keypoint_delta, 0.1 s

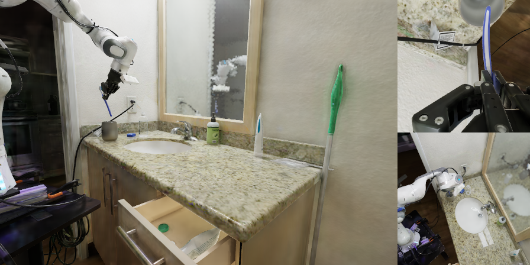R -526 -9 1126, -51 85 13, -24 0 -97, 10. Camera 240, 0 16 99, 100 -2 0

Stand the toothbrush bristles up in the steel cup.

R488532505499500491504500511
